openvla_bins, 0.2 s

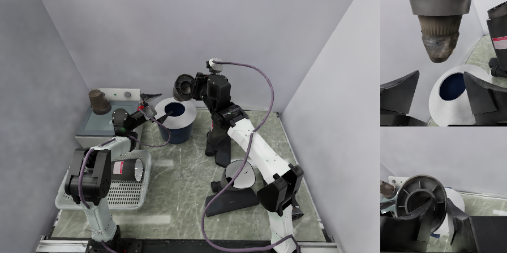R 20 -166 748, -32 -69 65, 92 -5 39, 24. L -112 -99 812, 84 -53 14, 53 85 4, 87. Camera 867, 2 -63 -78

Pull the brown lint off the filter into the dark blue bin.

128 128 128 128 128 128 0 128 128 128 128 128 128 255
